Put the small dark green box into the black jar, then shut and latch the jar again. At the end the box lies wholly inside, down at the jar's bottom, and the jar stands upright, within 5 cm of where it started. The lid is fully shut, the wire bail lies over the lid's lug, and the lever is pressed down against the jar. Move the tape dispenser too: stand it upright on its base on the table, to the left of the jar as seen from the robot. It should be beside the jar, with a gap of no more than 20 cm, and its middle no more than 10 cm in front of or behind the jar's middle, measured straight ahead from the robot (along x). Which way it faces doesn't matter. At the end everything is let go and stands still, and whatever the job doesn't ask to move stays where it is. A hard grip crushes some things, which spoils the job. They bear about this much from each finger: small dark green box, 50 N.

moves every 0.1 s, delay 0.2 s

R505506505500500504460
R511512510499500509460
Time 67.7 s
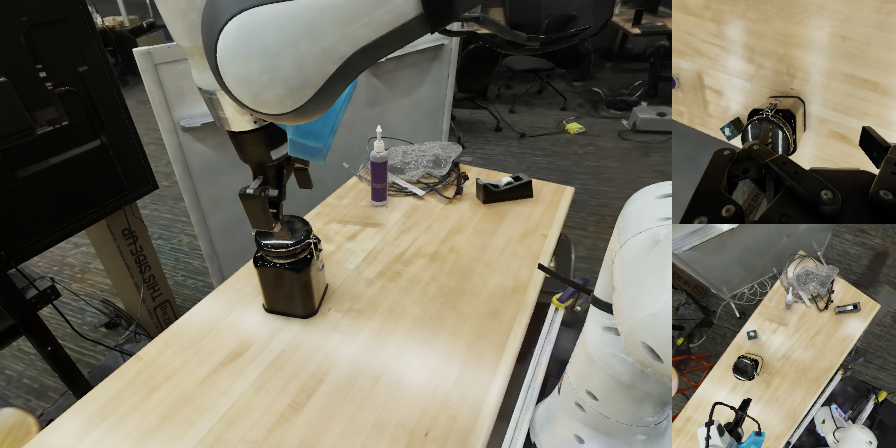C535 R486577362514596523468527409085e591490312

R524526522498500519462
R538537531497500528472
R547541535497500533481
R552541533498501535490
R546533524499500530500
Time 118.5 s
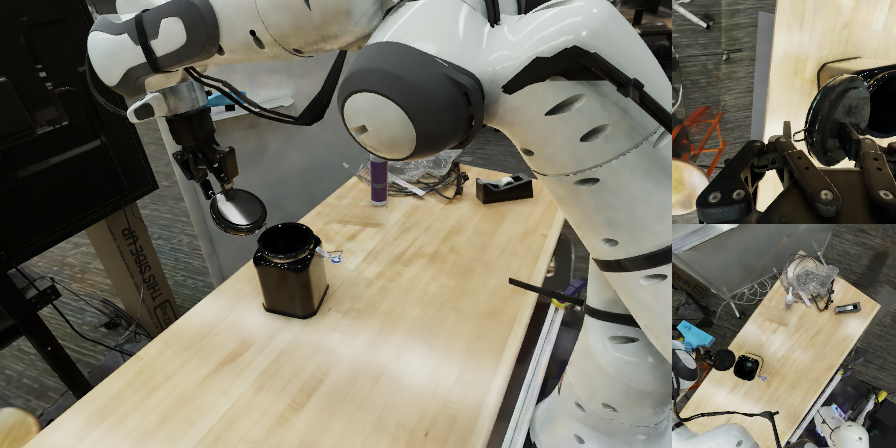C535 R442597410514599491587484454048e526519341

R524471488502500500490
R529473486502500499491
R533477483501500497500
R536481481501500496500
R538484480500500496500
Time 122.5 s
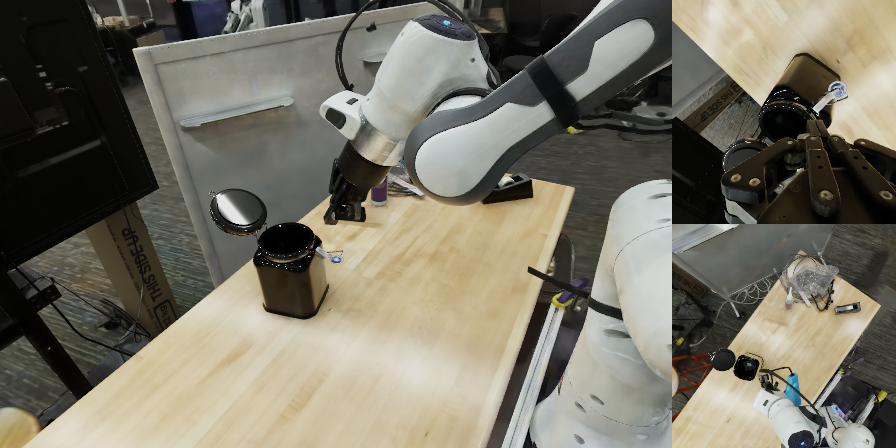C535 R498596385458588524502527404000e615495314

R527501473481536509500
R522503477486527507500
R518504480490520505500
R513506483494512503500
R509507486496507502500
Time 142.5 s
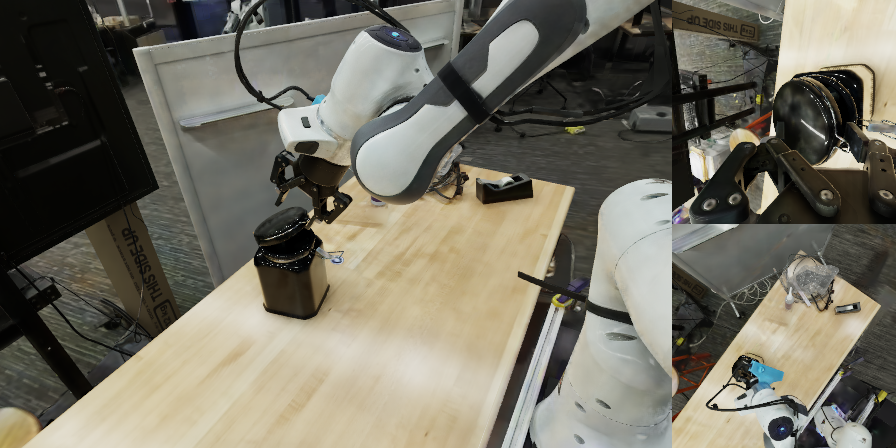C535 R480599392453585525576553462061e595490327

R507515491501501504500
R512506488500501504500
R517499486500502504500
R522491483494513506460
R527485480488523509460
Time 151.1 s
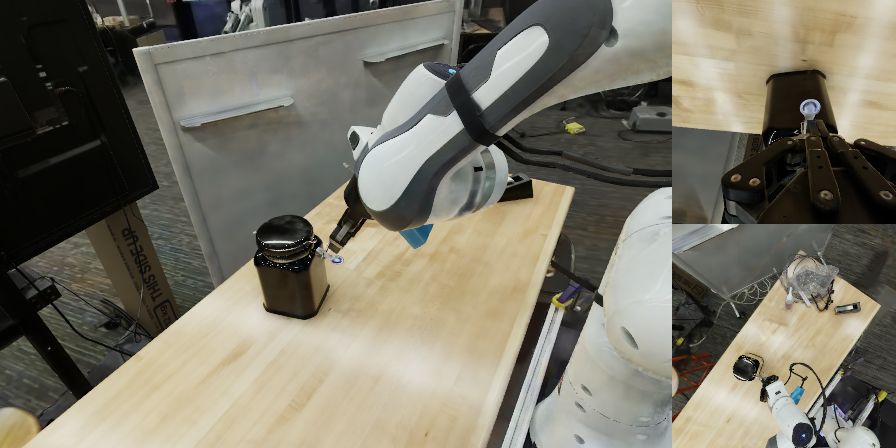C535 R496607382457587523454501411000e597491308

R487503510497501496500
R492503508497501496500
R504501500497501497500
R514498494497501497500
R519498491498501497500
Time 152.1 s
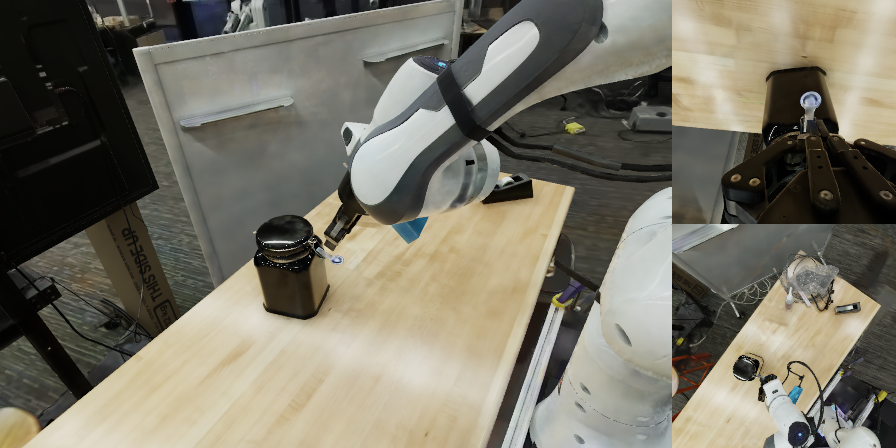C535 R496608382459589522454501411000e595490309

R504529497
R507529496
R504527499
R499526502
R493522505
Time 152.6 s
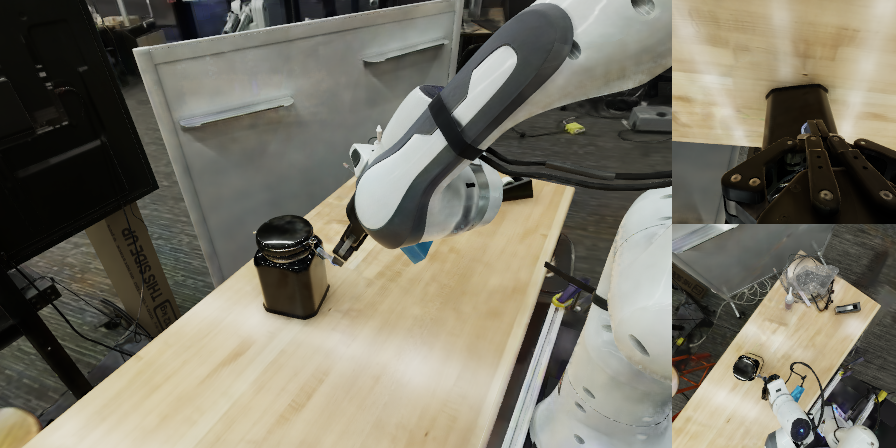C535 R499617381459589522453500412000e592490316

R488520508
R483515511e465501525
R480511513e465502520
R478508514
R478505515
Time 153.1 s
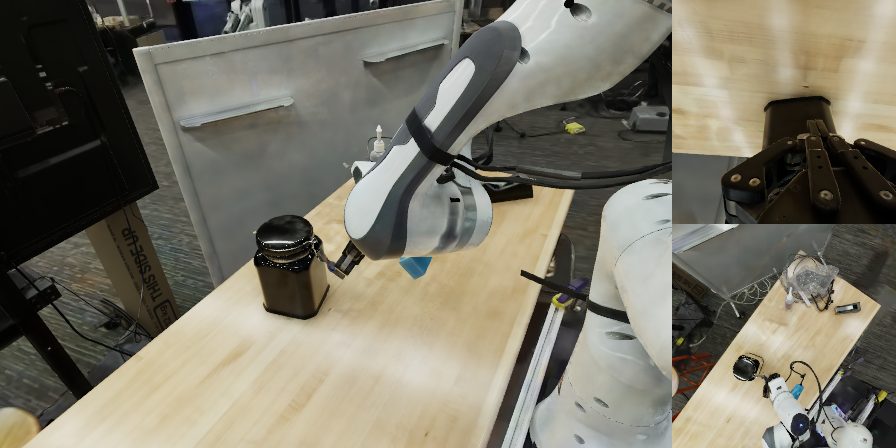C535 R498624381459589521453499412000e586489325

R479503515
R479501515
R483500512
R486499510
R489499508
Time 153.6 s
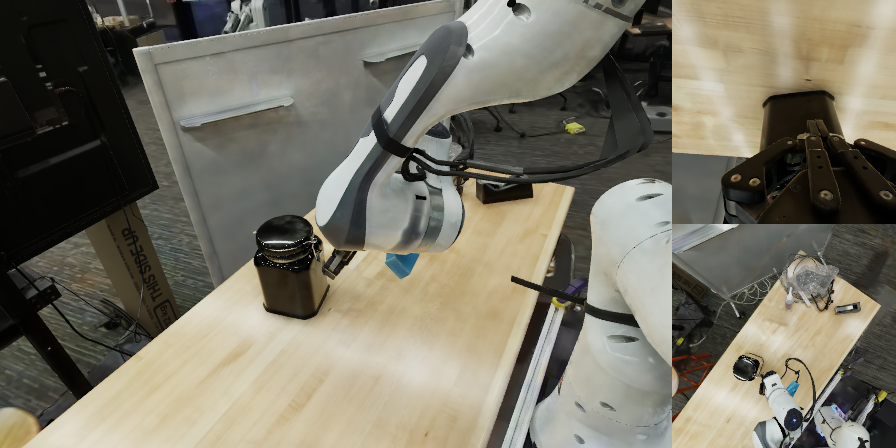C535 R493625384460589521453500412000e579490328

R491499506
R499499502
R506498497
R514494493500500500540
R521489489499499500540
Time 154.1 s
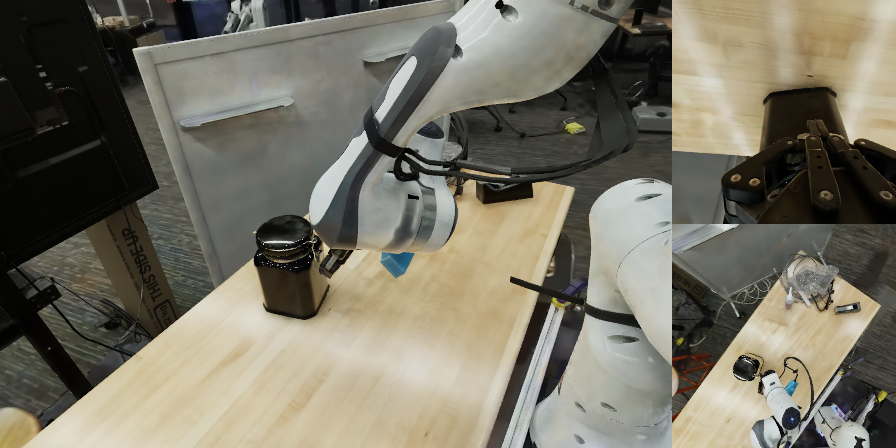C535 R493626384460589521453500412000e579490327

R523472488499500500540
R522457487498500500540
R522444490498500499540e559508410
R525437493499501498540
R527443496500501497540
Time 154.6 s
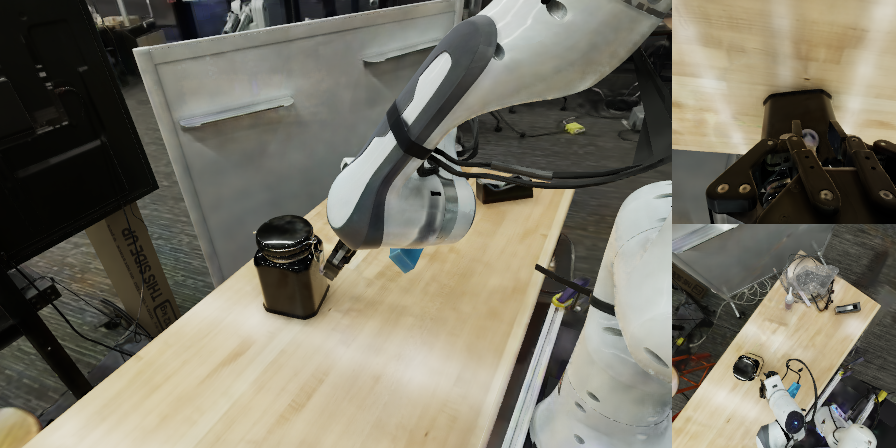C535 R495618382460590519455499411038e587490317

R527453497500502497535
R525468496500502496527
R521480497500503495518
R518491497500503495510
R515499498499503495500
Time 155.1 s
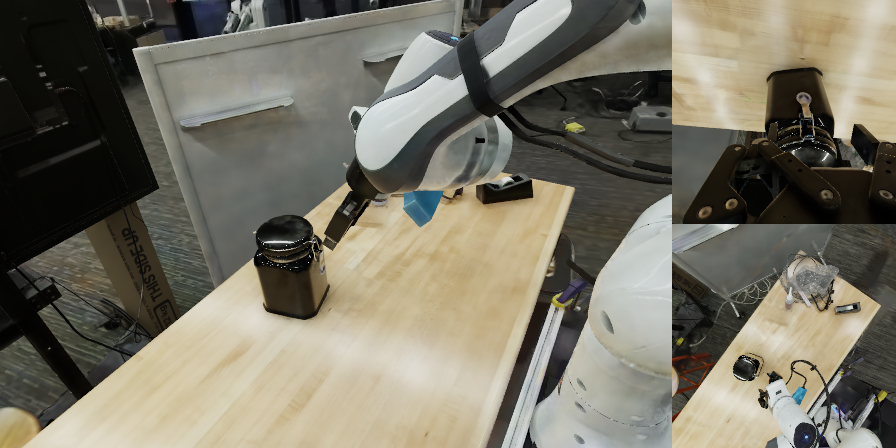C535 R499600382458589519456498410081e600493298

R514503498499503495500
R513504499499503495500
R512504499499502495500
R512503499500502495500
R510502500500502496500
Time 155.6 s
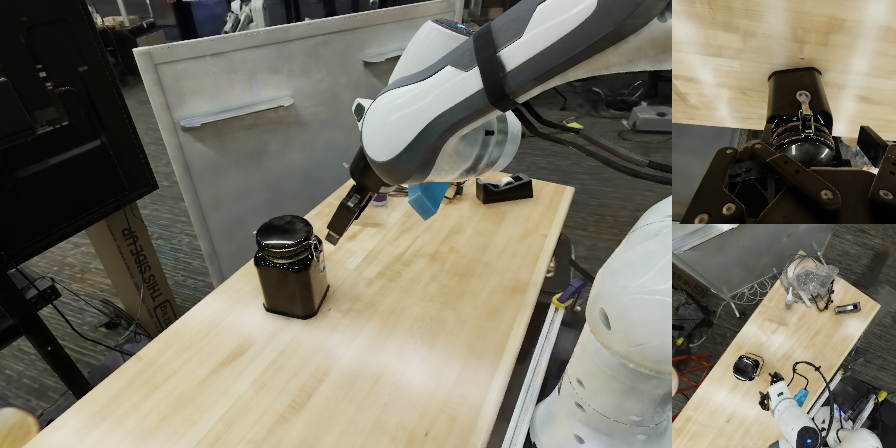C535 R501599382459589519455498411082e602495294

R507500499
R504500499
hold
hold
hold
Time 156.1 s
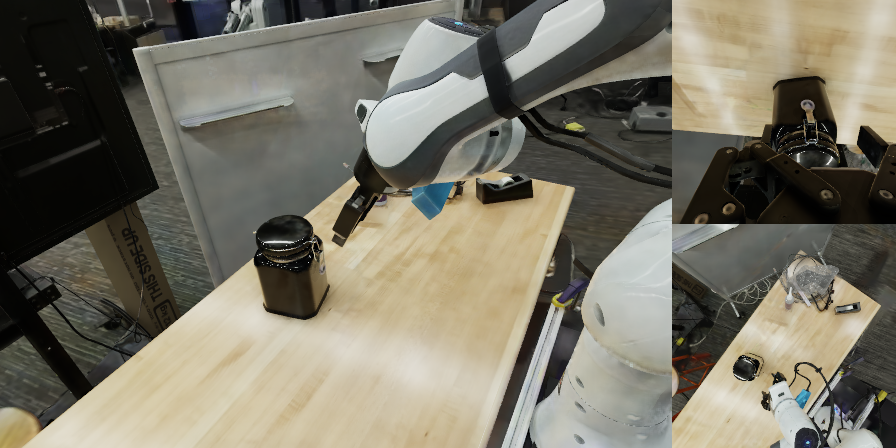C535 R503599381463591520453500411082e602496292

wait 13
R506501508500498500500
R515501515500497499500
R535503532499493496500
R552504547499490494500
R566505559498488492500
R571505566498486492500
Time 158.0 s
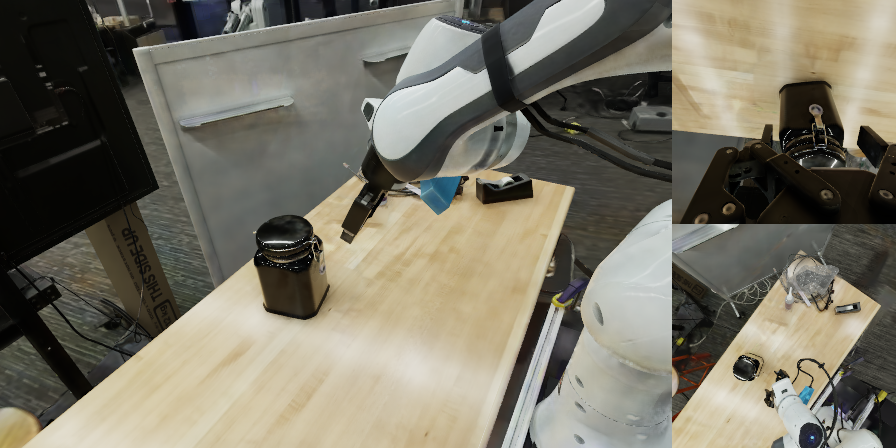C535 R511601388465592518457502410082e602495294

R572506568497485491500
R572508569497484491500
R572510569496484490500
R571512570496483489500
R572514571496483489500
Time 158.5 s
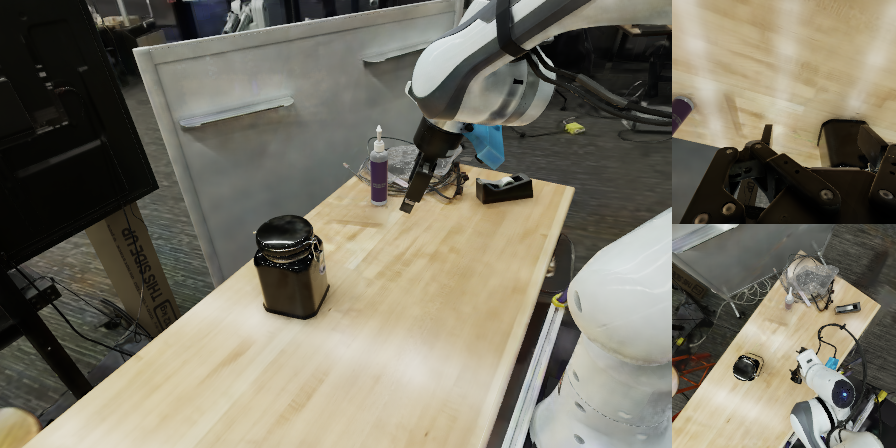C535 R538603412472595512473504404082e597492305

R571515571496483489500
R572517572496483489500
R572517572496482489500
R572519572496483489500
R572519573497483490500
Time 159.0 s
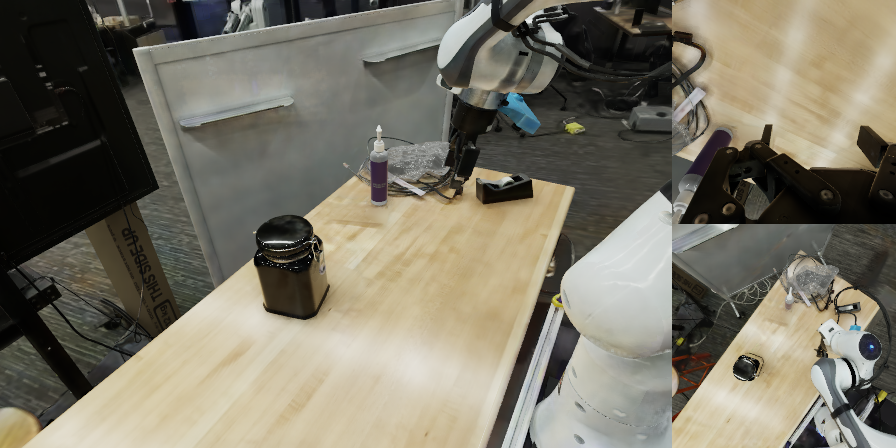C535 R565607436483598506492505400082e590490327

R572521573497484490500
R572522573497485491500
R567522569496487492500
R561521565497488494500
R547518556497490496500
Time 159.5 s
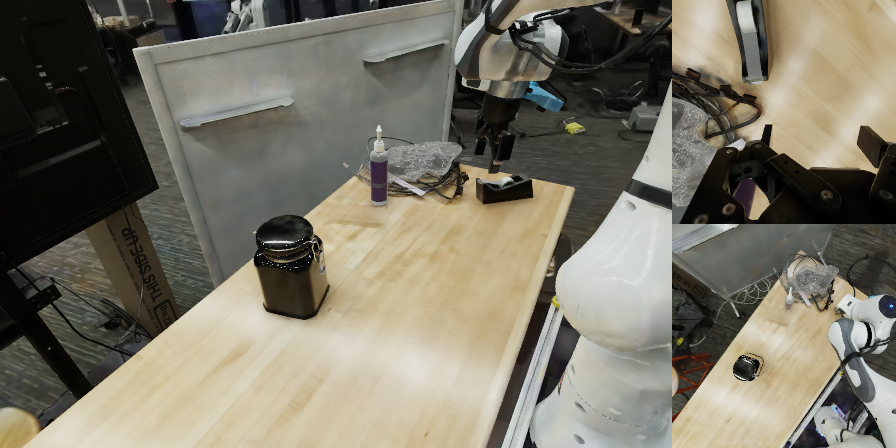C535 R592614460496600502509503400082e584496351

R535515547498492498500
R522510536499494500500
R513505528499496502500
R504501519500497503500
R499498514500498504500
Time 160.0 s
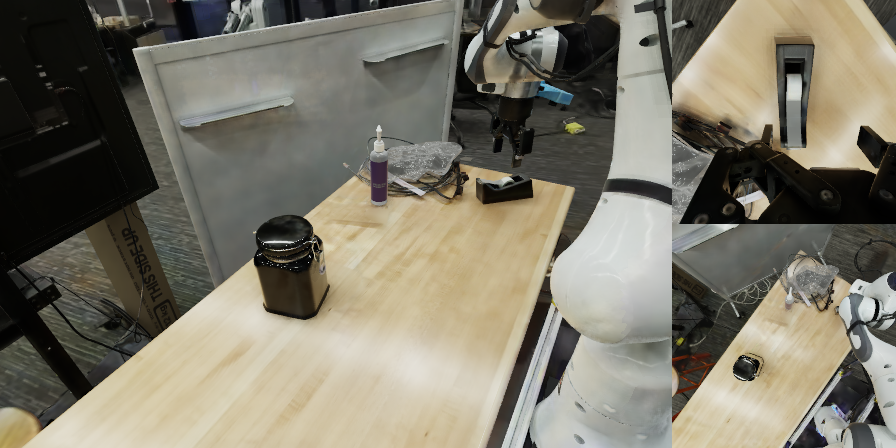C535 R607621475503600499518499402082e582505368

R495497509500499504500
R494496507500499504500
R493496506501499504500
R493497506501499504500
R495498504501499503500
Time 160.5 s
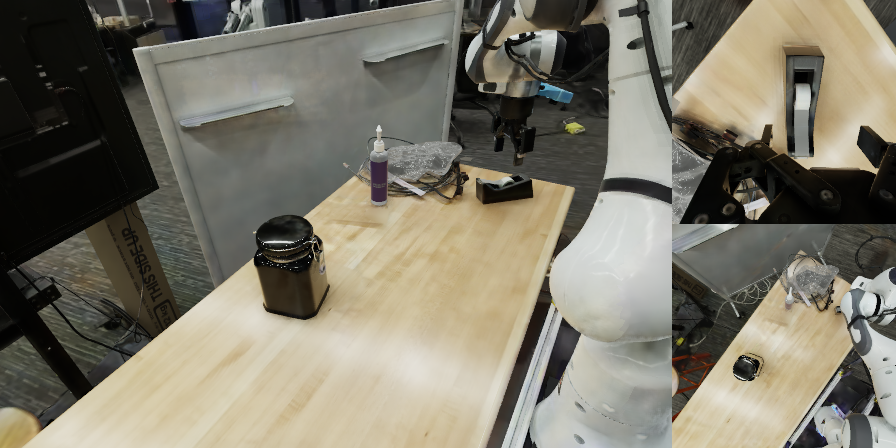C535 R608621477503600499519499402082e582507371

R497499503
hold
hold
hold
hold
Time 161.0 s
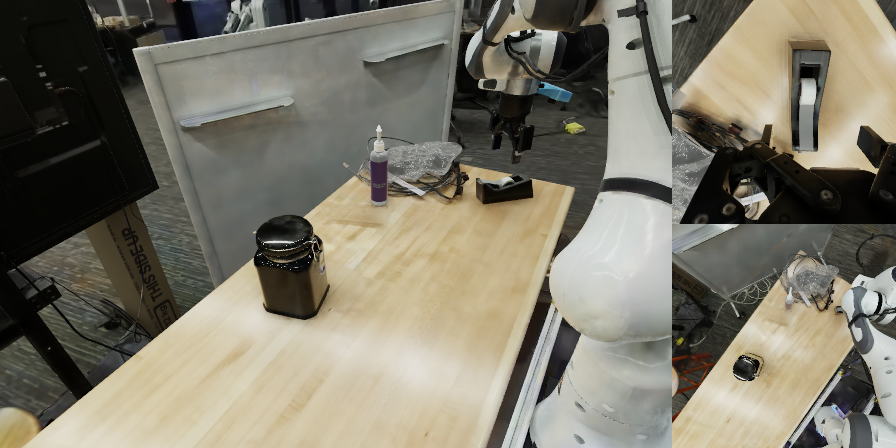C535 R607620479500600500519500402082e582508372

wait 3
R505507501
R510515501
R513523502500501500500
R513528504
R510529506
R506528508
R503526508
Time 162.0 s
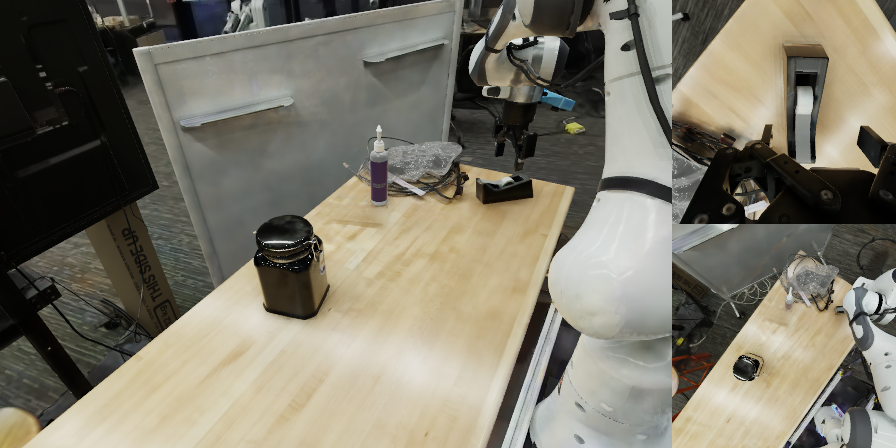C535 R610627477499600497519498402082e583510374

R502524507
R502523507
R502523506
R503523506
R503523506
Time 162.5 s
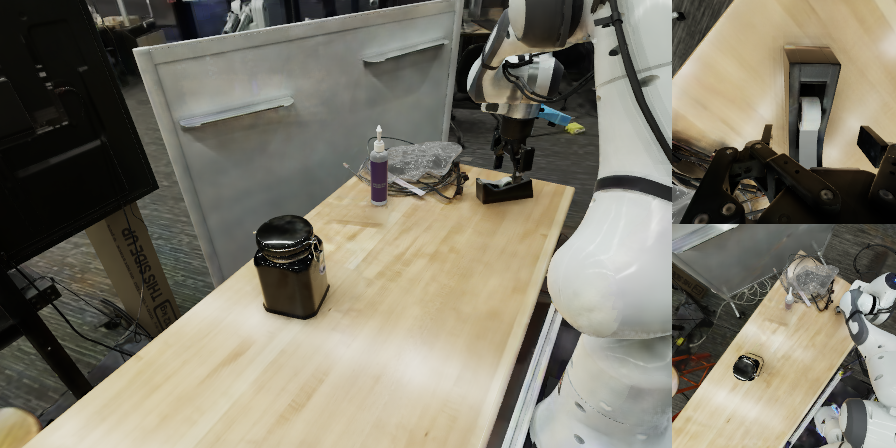C535 R610636478499600497518497402082e583514378

R502521505
R502519505
R502513505
R502507505
R502503506
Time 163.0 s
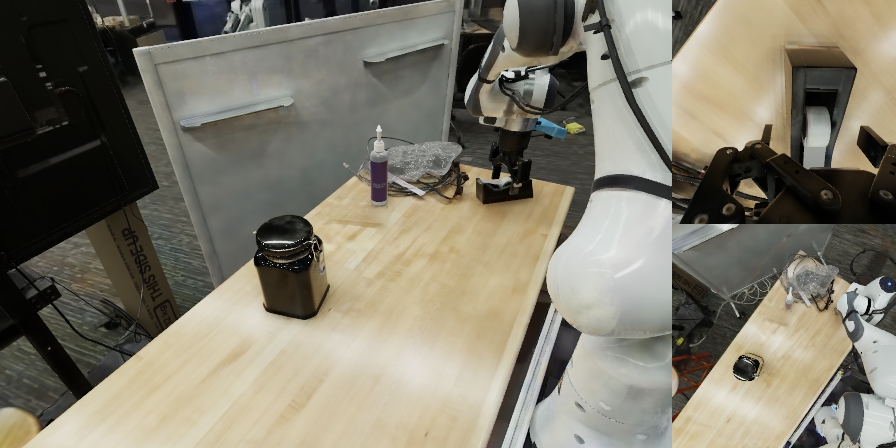C535 R610644478499600497518497402082e583517381

R502500506503500499500
R502500504
R501501502
hold
hold
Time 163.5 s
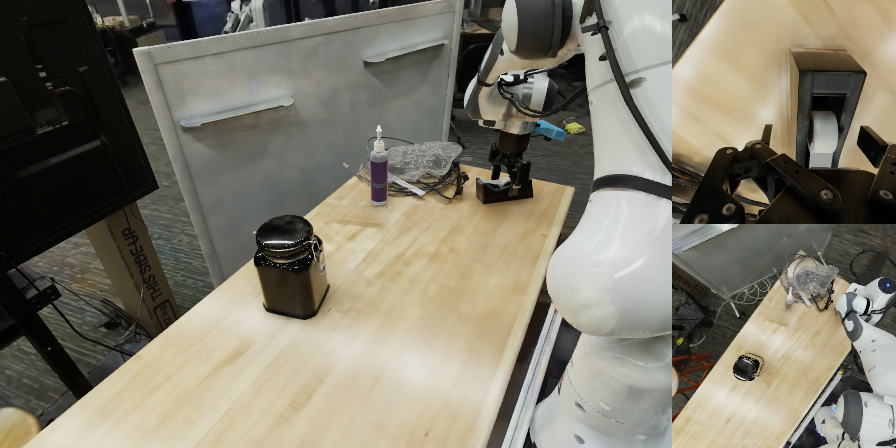C535 R611644480500600499518499402082e583518382

hold
hold
hold
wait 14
R500499499500500500460
R500499499500500500460
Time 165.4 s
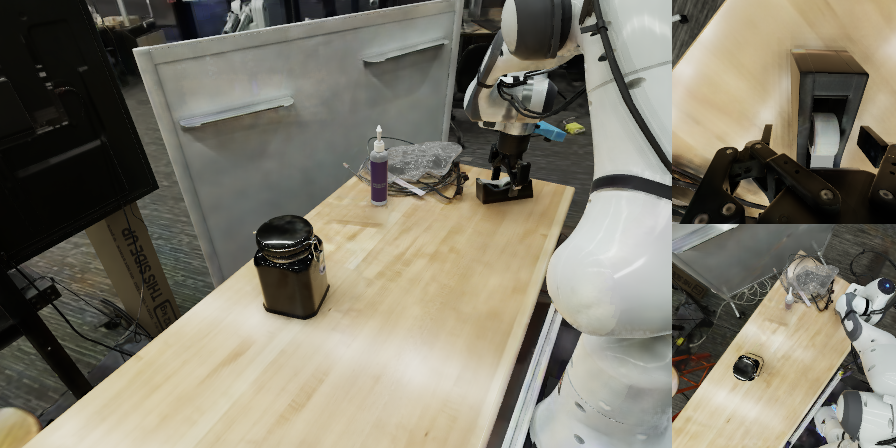C535 R611645480500600500518500402082e583518382

R500498499500500500460
R500498499500500500460
R500498499500500500460
R500499500500500500460
R499499501500500500460
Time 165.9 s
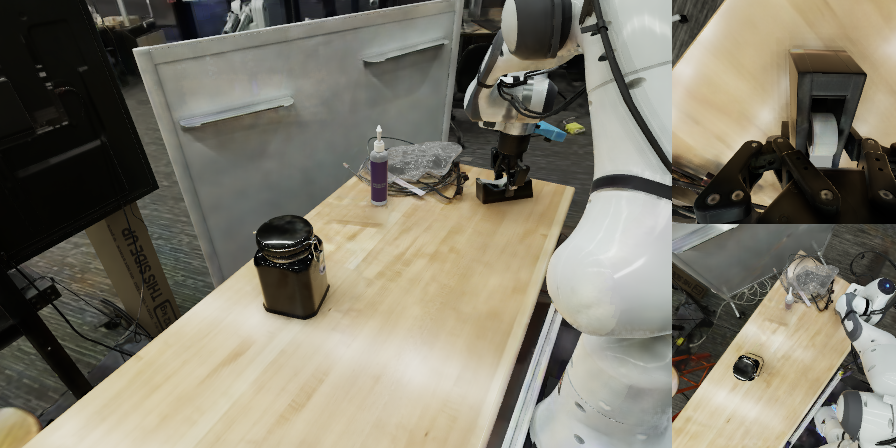C535 R611645479500600499518499402048e583518382

R499499501500500500460
R499499501500500500460
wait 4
R499487501
R500476501
R493457496
R487441490
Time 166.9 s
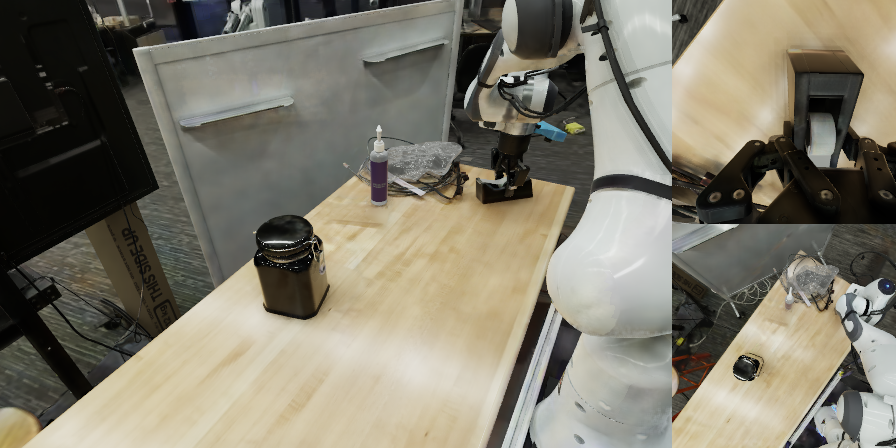C535 R611644479500600500518500402048e583516380

R471432475498503499490
R459430460498505498490
R447431447497507498490
R440432439497507498490
R440433435497508499490
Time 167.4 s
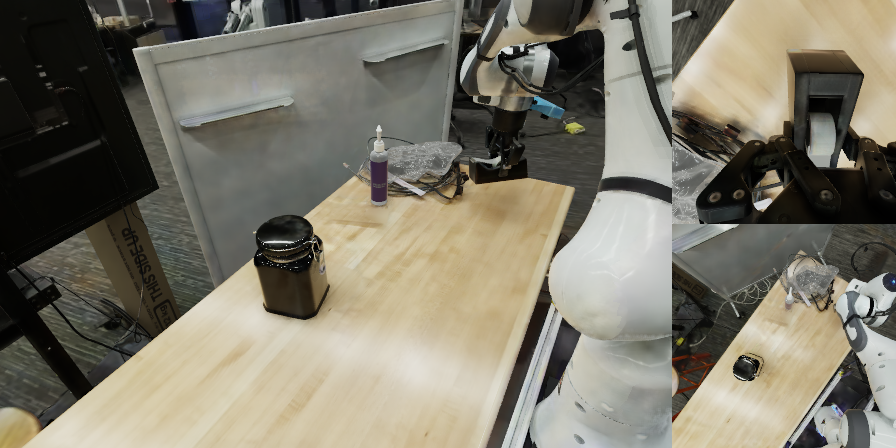C535 R599624476499600502517502401048e582506368

R442433435498508499490
R444435435498509498490
R444438437499509498490
R442446437499509498490
R440453438499509497490
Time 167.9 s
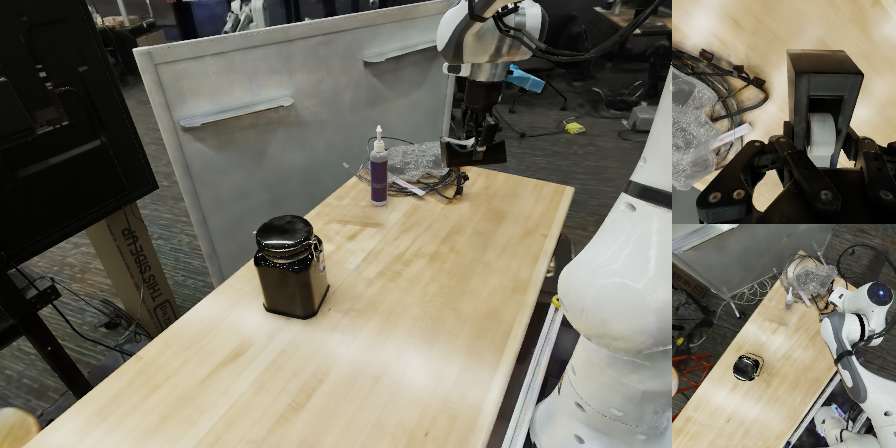C535 R574601455498600500510500401048e583494344

R439463438499509497490
R438470439500510496490
R436479439500510496490
R436486439500510496490
R435491439500510496490
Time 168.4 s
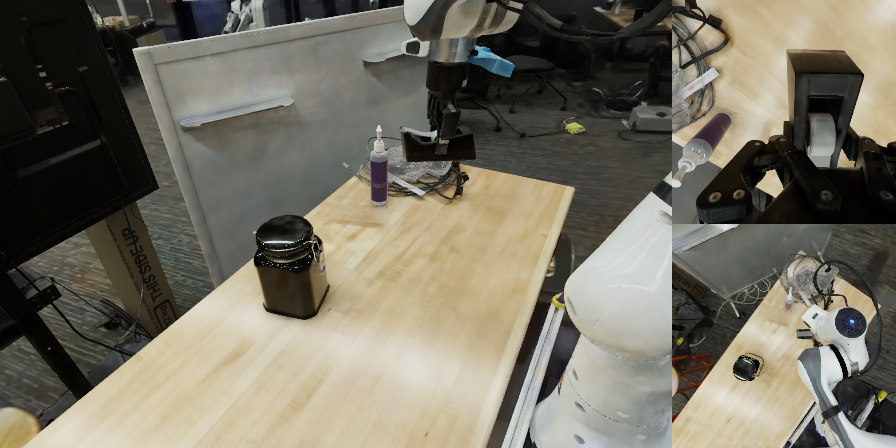C535 R547589433497600499502499400048e588489325

R434493440500511497490
R432494441500511498490
R429493441500512499490
R428493442500512499490
R426493444500512499490
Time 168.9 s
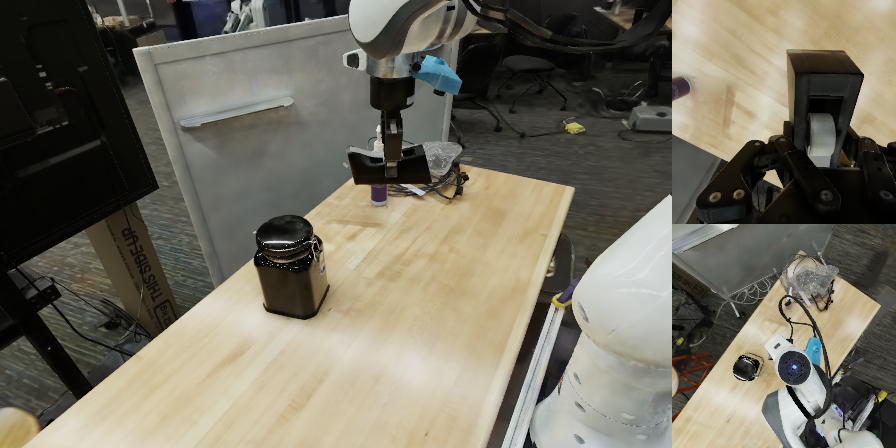C535 R519588408499600500494500400048e589489316

R425493445500512500490
R424492447500512500490
R420492450500512500490
R416492452499511500490
R412494454499511501490
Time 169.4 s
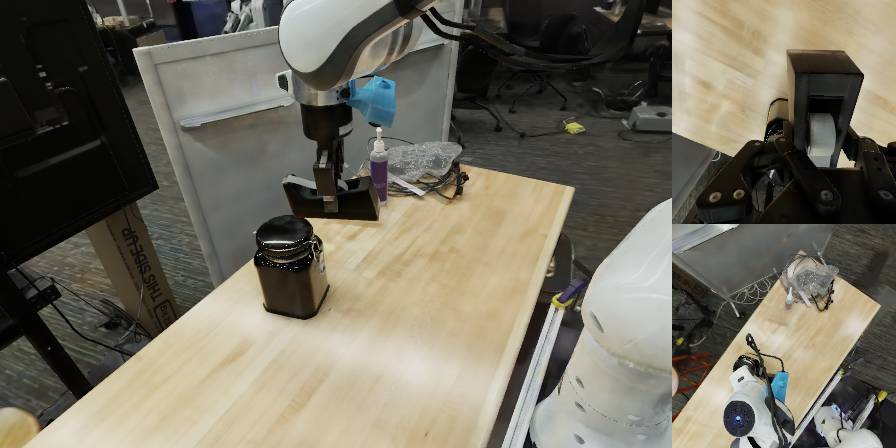C535 R493588383500600501483501401048e585489314

R410496454498511501490
R415505459498511501490
R421513464498510500490
R434530476499509499490
R445544485500508499490
